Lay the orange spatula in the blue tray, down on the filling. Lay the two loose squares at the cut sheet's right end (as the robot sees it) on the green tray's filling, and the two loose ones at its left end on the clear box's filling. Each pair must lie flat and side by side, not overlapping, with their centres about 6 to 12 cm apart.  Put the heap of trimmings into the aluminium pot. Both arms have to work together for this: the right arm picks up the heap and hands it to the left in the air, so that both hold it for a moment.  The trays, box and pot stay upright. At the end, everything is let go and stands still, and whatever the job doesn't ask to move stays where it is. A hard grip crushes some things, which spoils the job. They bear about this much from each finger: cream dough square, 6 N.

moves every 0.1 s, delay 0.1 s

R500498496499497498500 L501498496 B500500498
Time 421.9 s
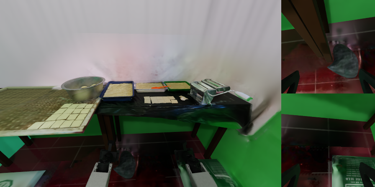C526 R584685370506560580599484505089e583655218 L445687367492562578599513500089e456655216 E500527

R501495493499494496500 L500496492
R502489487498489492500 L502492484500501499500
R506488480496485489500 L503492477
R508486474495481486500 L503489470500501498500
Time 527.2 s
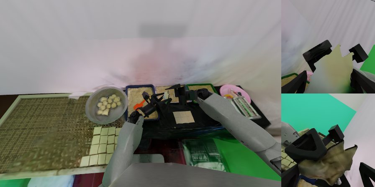C556 R538611318402491482489450586089e648615234 L542610320580456542520453414066e467651194 E500556

hold
R507500500 L493499499
R515501502 L486498498
R527502502 L475498497
R535503504 L469497496
R541506501 L464501498500501506500
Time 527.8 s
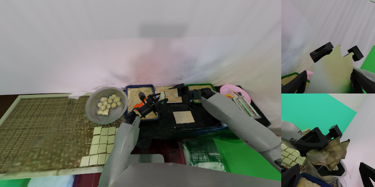C556 R545610318402491481488449585089e650613233 L535610320579456542520453414066e463650193 E500556

R543507498e512489483 L462504501500502512500
R544507495e510491481 L458508506500503517500
R525507496 L470504506501503514500
R524509493 L469504508502503515500
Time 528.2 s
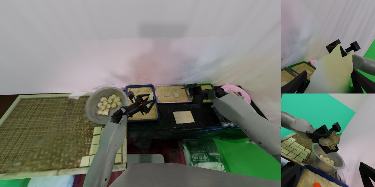C556 R561611318402492482489449585089e655608228 L520614320587471541525455414066e449650194 E500556

R516504495 L477502506501503512500
R518504498e500501491 L469505508501503515500
R511502499e496507493 L474504508501502513500
R510503498 L468505509501502516500
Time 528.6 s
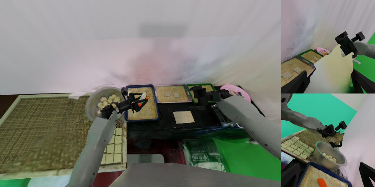C556 R568612317402493481488448585089e657606225 L509617322592487537529459413066e434647199 E500556

R505506496 L473503508501502513500
R504503499 L469505508501503516500
L473504508501502514500
Re495506498 L460508512501503519500
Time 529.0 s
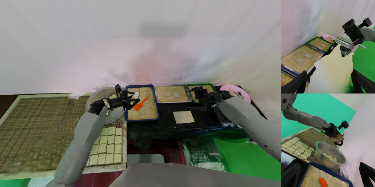C556 R570614316402491481488450586089e656608223 L498620324594506534534466412066e420642204 E500556

Re494507498 L448511515501504524500
L436515518500505530500e431453529
R498502498 L426515521501505534500e426443532
L421516521500506536500e426435533
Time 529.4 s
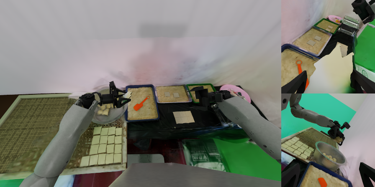C556 R570614316402491481488449585089e656609223 L483625328591529529537474411066e403633210 E500556

R501498500 L416519522500506539500e428428533
L410522523500506542500e431422534
L410528523500507545500e439423534
Re495505499 L410533523500507547500e448426535
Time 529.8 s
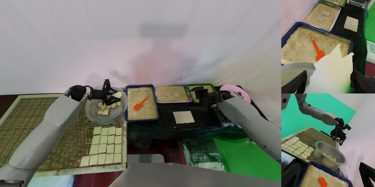C556 R570614316402492482488449585089e655609223 L466632331580556523537485408066e386618218 E500556

Re495505499 L418541522501505537500e463445524
L428546520501502526500e478466513
L452549514501500513500e495491503
L481549506
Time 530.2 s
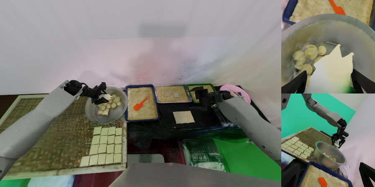C556 R570614316402491482488449585089e654611222 L441648338554582520536500407066e376604224 E500556

R500498501 L502553498
L503555497
L499550500
L499545501
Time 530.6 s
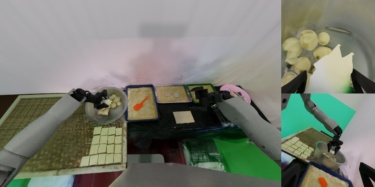C556 R570614316402491482488449586089e654611222 L439669337554582519535499406066e380610223 E500556

L501534502
L502526501
L502518502
L502514502
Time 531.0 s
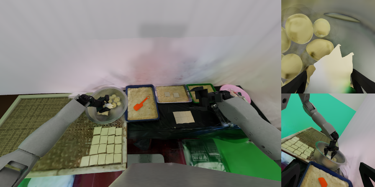C556 R570614316402492482488449585089e654611222 L438683337554582519535499406066e384615223 E500556

L501508502
L502503501
L502500501
L502500501
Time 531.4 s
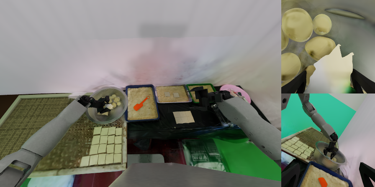C556 R570614316402492482488449585089e654611222 L438686337554582519535499406066e385616223 E500556

L502500501
L502499501
L502499501
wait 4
L500499500500500500522
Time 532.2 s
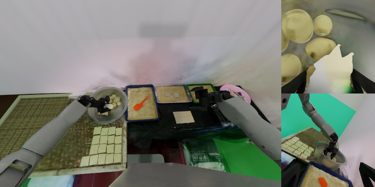C556 R570614316402492482488449585089e654611222 L438686338554582520535499406066e385616224 E500556

L500499500500500500522
L500499500500500500513
L499498501
hold
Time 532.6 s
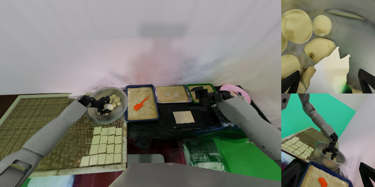C556 R570614316402492482488449585089e654611222 L439686337554582520535499406087e385616224 E500556

L499498500
hold
L497492499
L495486498
L493476498
L489470496
L489467493
